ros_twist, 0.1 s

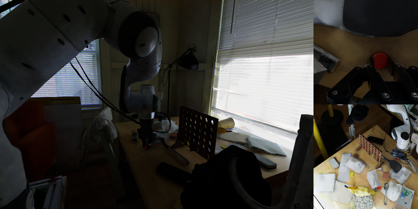R 482 370 13, 1 0 -100, 37 -93 0, 32. Camera 182 -374 431, 43 88 -22, 90 -43 2

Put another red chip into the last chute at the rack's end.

twist: {linear: {x: 0.001, y: -0.011, z: 0.034}, angular: {x: -0.11, y: -0.05, z: 0.05}}
gripper: {position: 0.000}
